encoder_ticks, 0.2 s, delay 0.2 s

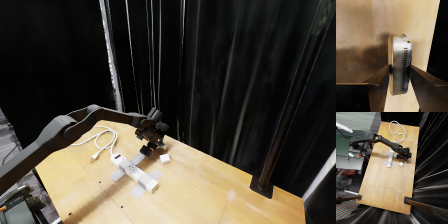R joints -2 156 123 -25 -1 -91, 630 -16 40, 54 0 -84, 84 -1 54, 23. Camera 173 -413 524, 72 54 -43, 60 -80 1
2030,3821,3453,1765,2039,1014,23

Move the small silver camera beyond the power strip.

2033,3850,3478,1772,2042,1016,10
